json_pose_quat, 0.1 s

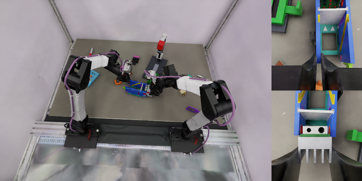R 268 -96 58, 13 74 -66, 98 -20 -2, 49. L 331 50 63, -20 -84 -51, -97 23 0, 8. Camera -192 -1 869, 49 1 -87, 4 -100 2
{"right": {"position": [0.268, -0.096, 0.058], "rotation": [0.267, -0.709, -0.573, -0.311], "gripper": 0.049}, "left": {"position": [0.331, 0.050, 0.063], "rotation": [0.388, 0.540, -0.680, 0.307], "gripper": 0.008}}

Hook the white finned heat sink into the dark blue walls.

{"right": {"position": [0.271, -0.095, 0.059], "rotation": [0.266, -0.708, -0.573, -0.316], "gripper": 0.035}, "left": {"position": [0.331, 0.050, 0.062], "gripper": 0.000}}
